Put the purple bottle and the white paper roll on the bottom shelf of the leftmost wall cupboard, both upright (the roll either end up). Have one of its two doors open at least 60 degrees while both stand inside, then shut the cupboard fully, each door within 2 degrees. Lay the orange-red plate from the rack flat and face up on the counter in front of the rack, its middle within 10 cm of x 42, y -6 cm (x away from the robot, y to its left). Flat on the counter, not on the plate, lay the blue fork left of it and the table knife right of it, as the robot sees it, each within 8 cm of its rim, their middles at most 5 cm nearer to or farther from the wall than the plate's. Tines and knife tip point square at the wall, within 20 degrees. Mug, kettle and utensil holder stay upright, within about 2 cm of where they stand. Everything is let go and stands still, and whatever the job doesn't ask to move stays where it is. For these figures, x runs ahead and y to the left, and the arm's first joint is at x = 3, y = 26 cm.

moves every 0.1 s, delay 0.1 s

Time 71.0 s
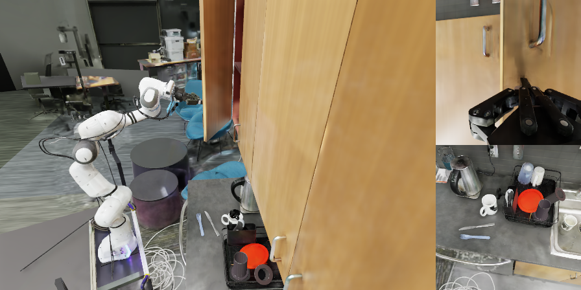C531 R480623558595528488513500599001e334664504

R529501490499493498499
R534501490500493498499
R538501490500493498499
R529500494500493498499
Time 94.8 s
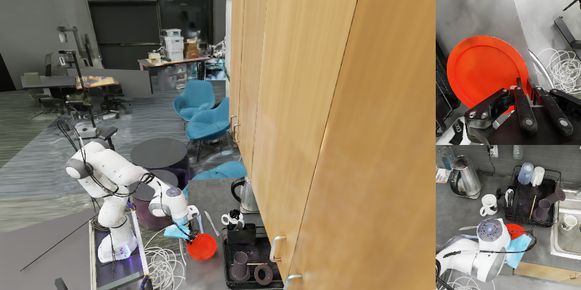C531 R459781459518598494406519528014e348659481

R510532501
R510530500
R510527500
R509523500
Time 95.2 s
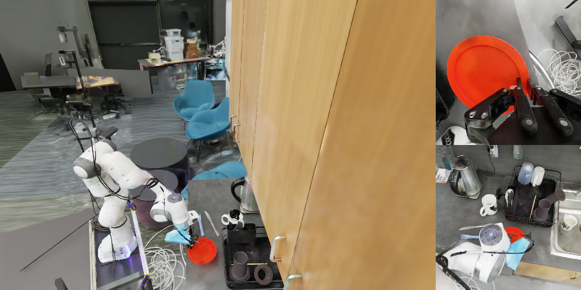C531 R459792460517598494406518528014e358659480

R509518499
R509515499
R509513498
R509512498
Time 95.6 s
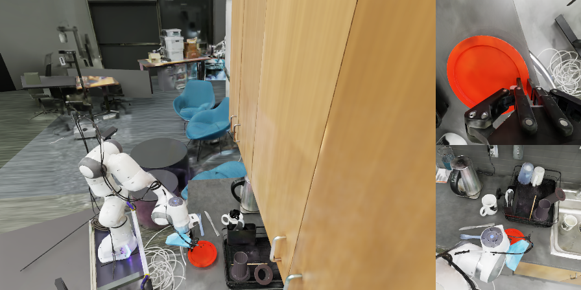C531 R459797460517598494406518529014e364659480

R508511498
R508510498
R507510498
R507507498
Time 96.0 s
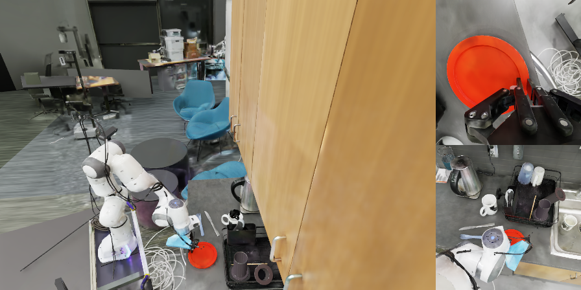C531 R459800460517598495406518529014e367659481

R507505497
R508503497
R508501497
R507501497
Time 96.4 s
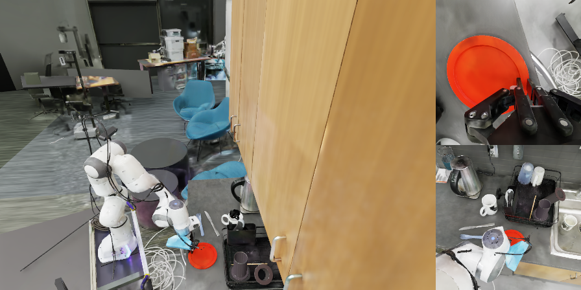C531 R459801460517598495406518529014e368660481

R507501497
R506501498
R505501499
R503501499
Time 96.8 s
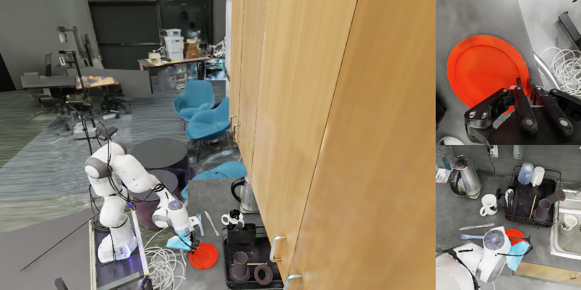C531 R461801459519598496406520529014e369660481

R502501499
hold
hold
hold
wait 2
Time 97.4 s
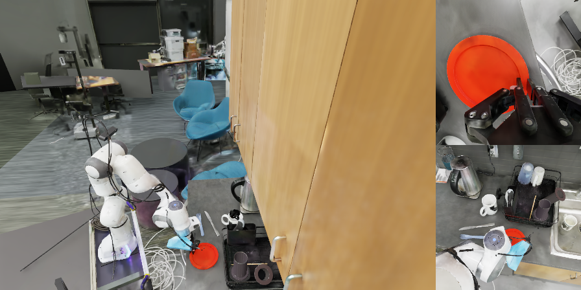C531 R461801459520598496406520529014e369660480

hold
hold
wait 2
R499501500500500501518
R499501500500500501518
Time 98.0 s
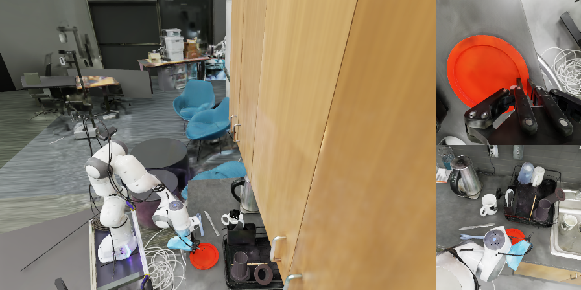C531 R462801459520598495406520529014e370660481

R499501500500500501518
R497501501500500501509
R496502502
R495502502
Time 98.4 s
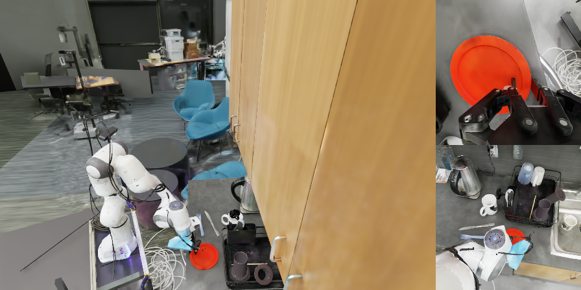C531 R462801459520598495406521529032e370660481

R495502502
R495502502
R495502502
R495502502
R495502502
R496487503
R496473504
R499467518500495503500
R503461530501490504500
R506461537501488504500
R507466543500486504500
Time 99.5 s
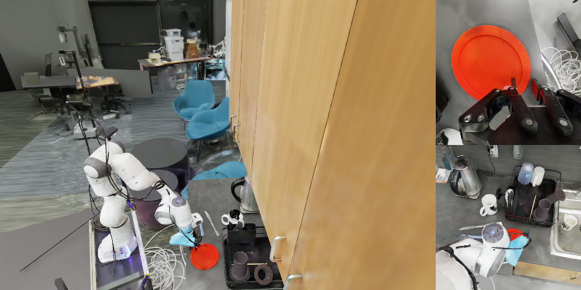C531 R463797464516599497404517524032e367659481

R507471545500484505500
R507475547500483505500
R504480534500487504500
R505483534500488504500
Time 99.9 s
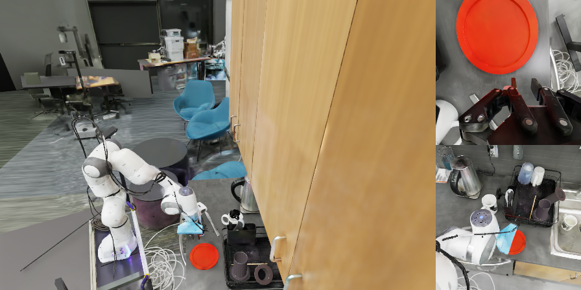C531 R467791477512599499401512509032e365659482

R504487536500487505500
R506489543500486506500
R506491534500489505500
R506495536499488505500
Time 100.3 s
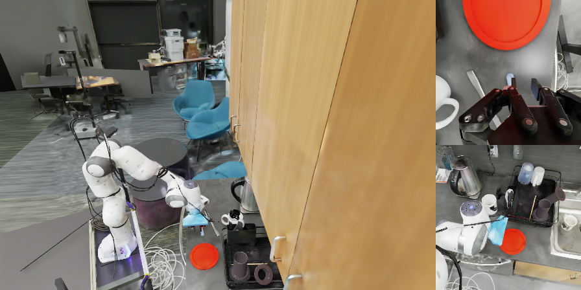C531 R468789488508600501400508496032e366659484

R506497534499488505500
R506498535499488505500
R506498533499490504500
R505501525499492503500
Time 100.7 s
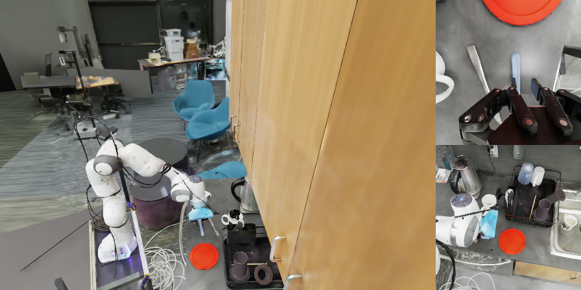C531 R470790499504600501401504484032e371660487

R504504517499494503500
R503505511499496503500
R503504508500497502500
R503502507
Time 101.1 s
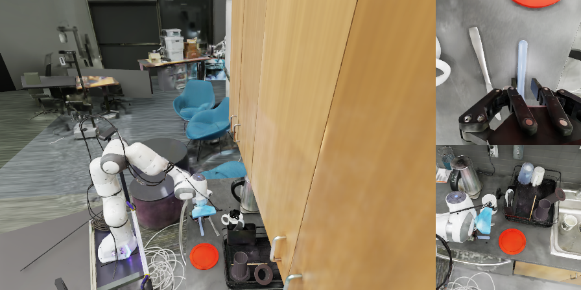C531 R471794505501600500402501478032e376661489

R503498505500498501500
R503498503
R503498502
R503500502
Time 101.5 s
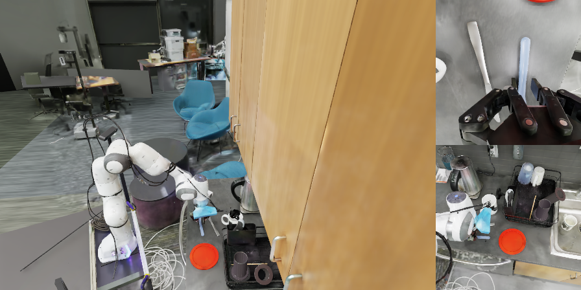C531 R471796506499600499403499476032e378661491

R503500502
R504497502
R505495502
R506493502501500497500
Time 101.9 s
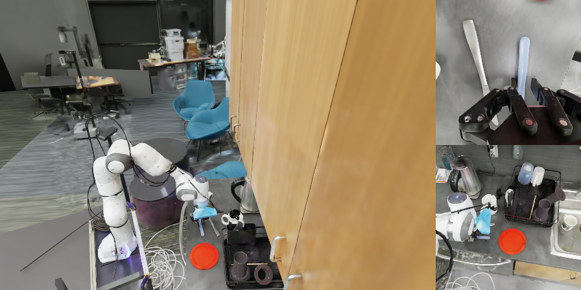C531 R470798506498600499403497476032e380662491

R506492502501500497500
R505492502501500497500
R504493502
R502494501
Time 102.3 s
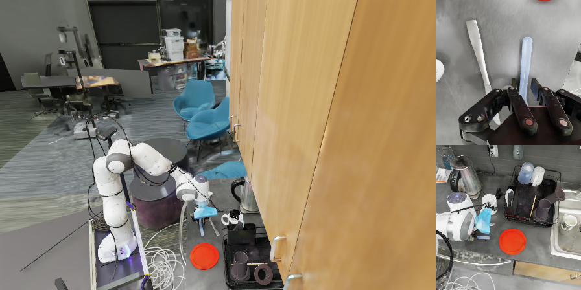C531 R471798506499600499403499476032e380662492

R500495500
R498496499
R498497498
R497498498
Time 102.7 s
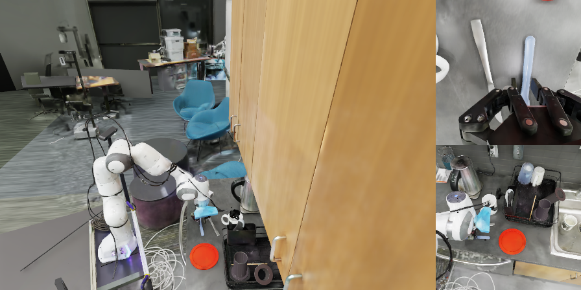C531 R472797507500600500403500475032e380662491

R497499498
R496500498
R496501499
R496501499
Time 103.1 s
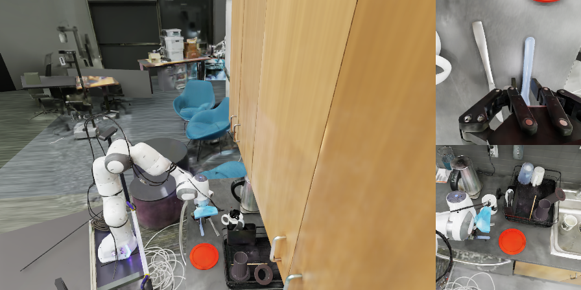C531 R473796507501600500403501476032e379662491

R497501500
hold
hold
hold
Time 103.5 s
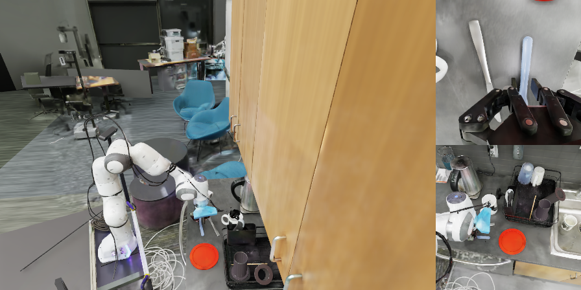C531 R472797507500600500403500476032e379662491

hold
R499502500
R498505501500501500500
R497505501
R498508501
R500509502
R501509502
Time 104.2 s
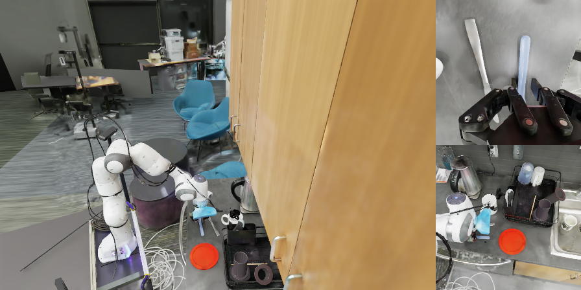C531 R470797507500600500403499476032e379661491

R502510502
R503512502
R504512501
R505512501
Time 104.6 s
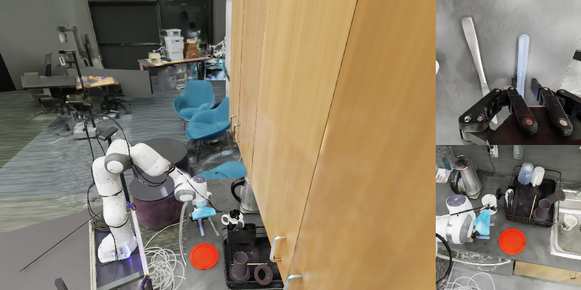C531 R469798507500600500403500476032e379661491

R505512501
R506512501
R506513501
R506513501
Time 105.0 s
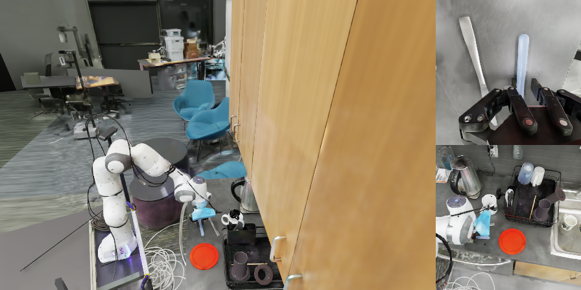C531 R469800507500600500403500476032e379662491

R505512501
R505512501
R505512501
R506512501
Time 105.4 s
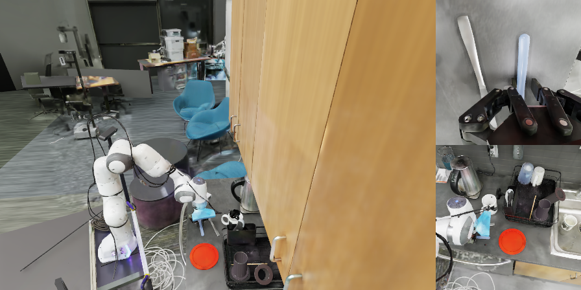C531 R469801507500600500403500476032e380662492

R506512501
R506511501
R506510501
R506509501
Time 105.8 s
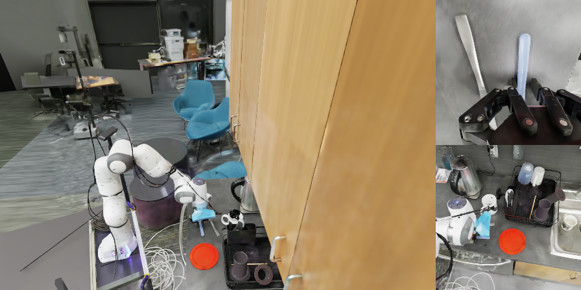C531 R469802507500600500403500477032e381662492

R506508501
R505507500
R504507500
R503507500
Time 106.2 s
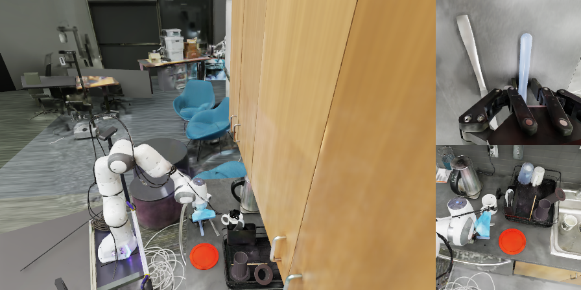C531 R470803507501600500403501477032e382662492

R500500500
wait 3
R500502500
R500504500
R500504500500500500468
R500504500500500500468
R500504500500500500471
R499505500500500500481
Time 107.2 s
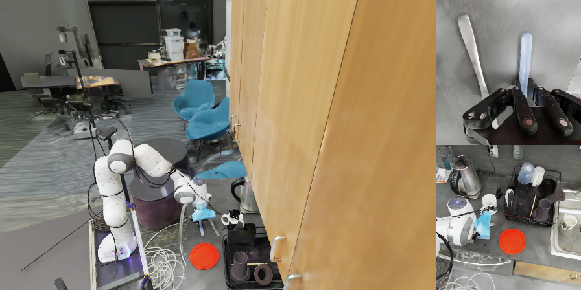C531 R470802507501600501403501477018e381662492

R499505500500500500485
R499505500500500500485
R499505500500500500485
R499505499
R499505499
R499505499
R499505499
R499493500
R499480500
R499468500
R499456499
R497459498
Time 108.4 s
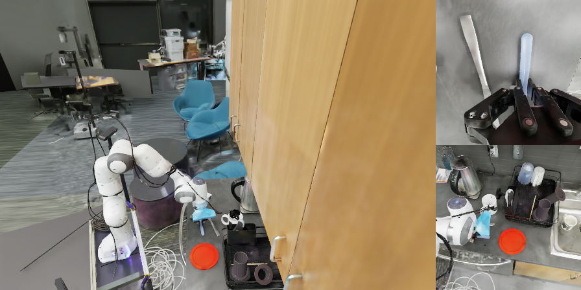C531 R471801508502600501403502477015e380662492

R496466497
R494476496
R494484495498500502490
R494487495497500502490
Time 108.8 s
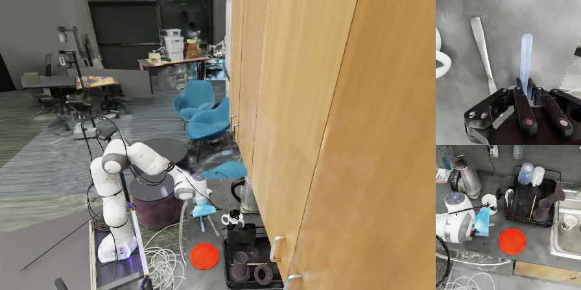C531 R471794508503600503403503477015e376661490

R494488495497500502490
R496488496
R498490498
R499493499
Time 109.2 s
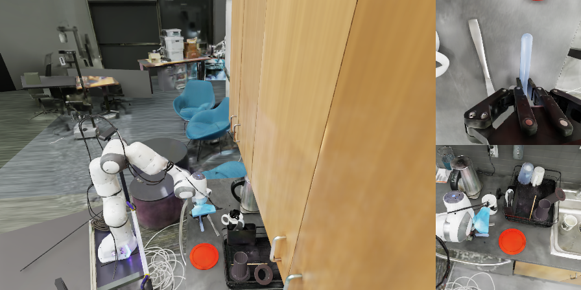C531 R470793507501600501403501477015e375661490

R500498500
hold
R500503500
R500503500
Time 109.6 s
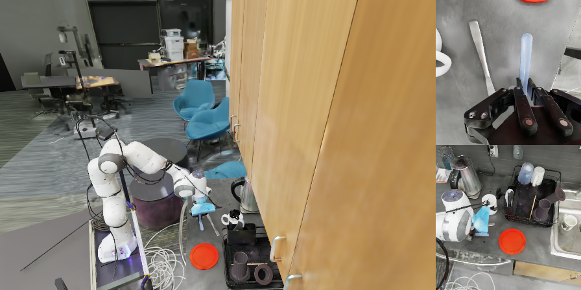C531 R470791507501600500403501477015e373660489

R501503500
R501503500
R501503500
R501503500
R501503500
R501502500
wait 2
R502500501
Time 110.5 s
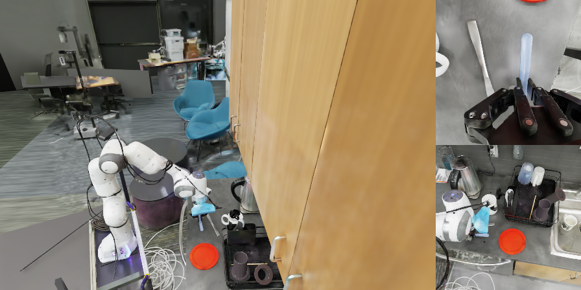C531 R469791507500600500403500477016e373660489

R502500501
R502500501
R502500501
R502499499501502500490
R502498498501505500490
R502497495501511500490
R501495493501517500490
R500493490501522500490
R500491489501525500490
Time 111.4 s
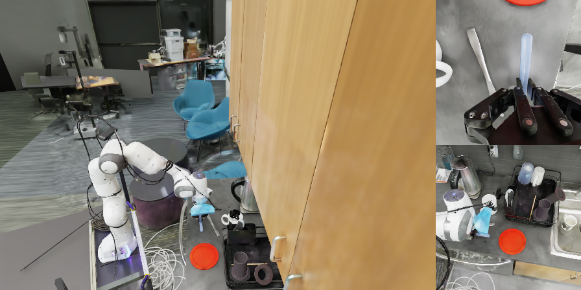C531 R470791505501600500401501488015e373660489

R499489488501526500490
R497488488501527500490
R495488488501527500490
R493488488501527501490
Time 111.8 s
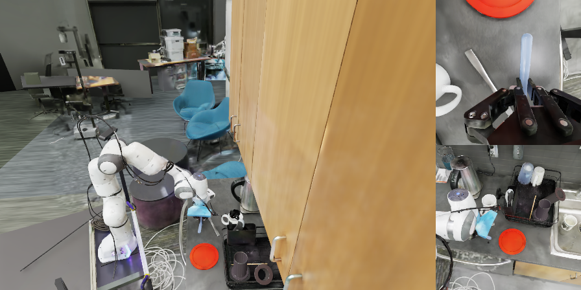C531 R472790502501600500401501510015e373660488

R492489488501527501490
R490491487501527501490
R489492487501527501490
R487494487501526501490
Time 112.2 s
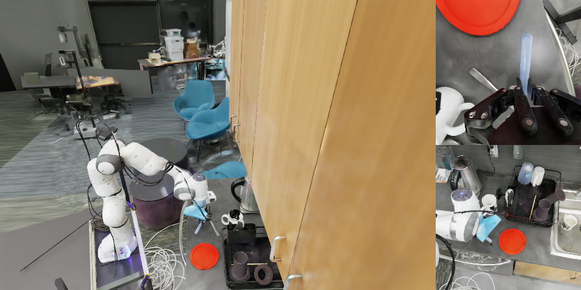C531 R472788498502600500408502540015e372660487

R486496488500526501490
R485497488500527501490
R485498488500527501490
R486498488501527501490
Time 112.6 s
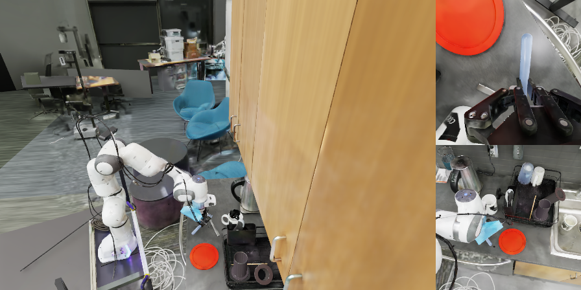C531 R472788495502600499420502560015e372660487

R488498488501526501490
R490497488501526500490
R492497489501526500490
R494498490501527500490
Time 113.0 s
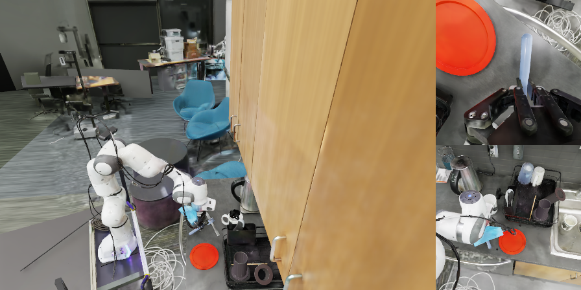C531 R472789491501600499442501581016e372660486

R496498491501527500490
R499499491501527500490
R502499491500527500490
R504499492500527500490
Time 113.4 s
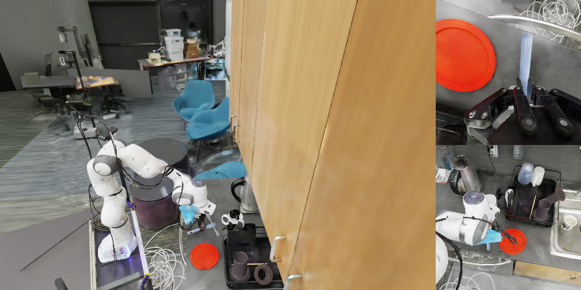C531 R472789488501600499462501593016e372660486

R505509494500522500490
R504518495500516500490
R504525496500511500490
R503522498500507500490
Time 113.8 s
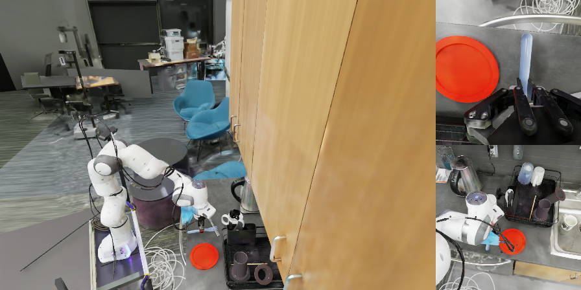C531 R472789485500600499485501599016e373660486

R502520500501504500490
R501517501
R501514502
R501513502
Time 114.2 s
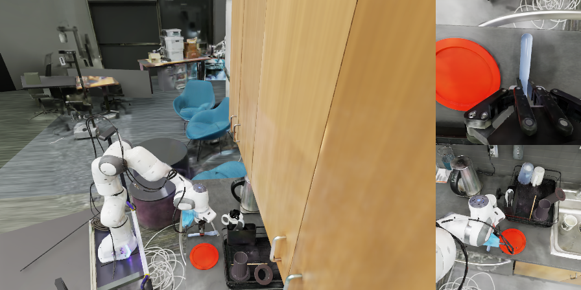C531 R473796484500600498489502599016e378661487

R500512503
R500510503
R500510503
R499510503
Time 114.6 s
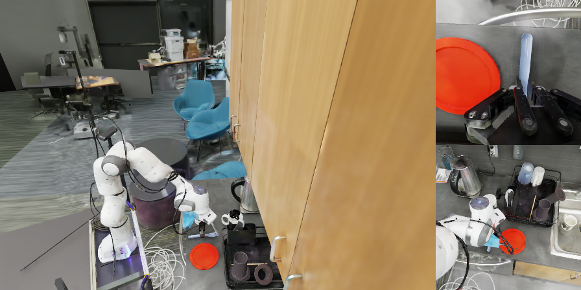C531 R473799484500600498490502599016e381662487

R499508503
R499506503
R499504503
R499502503
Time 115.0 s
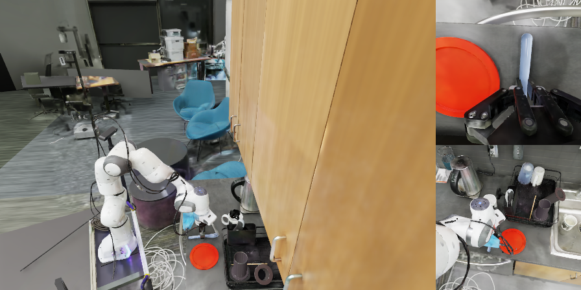C531 R473801484500600498490502599016e382662488

R498501502
R498501501
R497501500
R497500500
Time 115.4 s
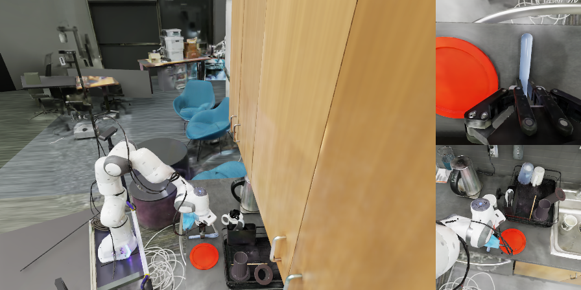C531 R474801485500600499491501600016e382663488

R498500500
hold
hold
hold
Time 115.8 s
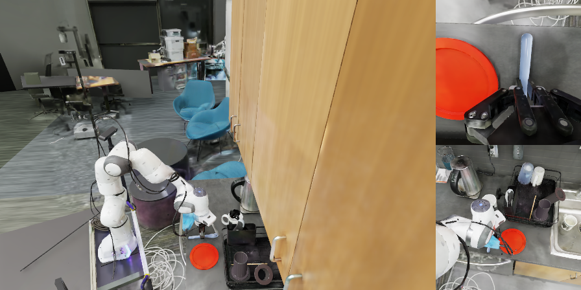C531 R473801485500600500491500600016e382663488

hold
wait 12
R499500500500500500517
R499500500500500500517
R500500500500500500517
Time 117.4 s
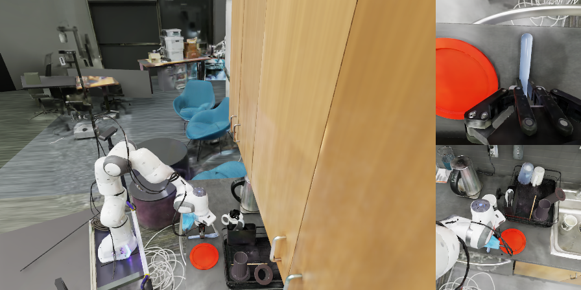C531 R473801485500600500490500600016e382662488

R500500500500500500509
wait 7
R500486500
R500472500500501500500
R502465505500507500500
